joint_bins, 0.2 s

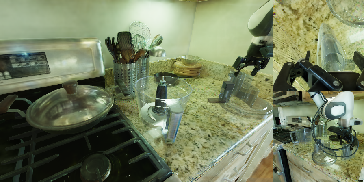R joints -15 17 -15 -127 11 153 -13, 520 -295 99, 16 -7 -98, 42 91 0, 88. Camera 195 503 346, 79 -41 -45, -46 -89 0

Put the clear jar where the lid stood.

130 123 126 128 125 123 131 254
